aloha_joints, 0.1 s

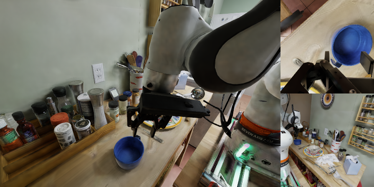R joints 4 -16 53 -153 28 152 68, 264 364 122, 8 15 -99, 57 80 17, 58. Camera 88 566 408, 63 -63 -46, -69 -72 4
[0.077, -0.271, 0.917, -2.675, 0.483, 2.652, 1.180, 0.65]

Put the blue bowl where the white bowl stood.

[0.148, -0.419, 0.861, -2.692, 0.547, 2.552, 1.126, 0.67]
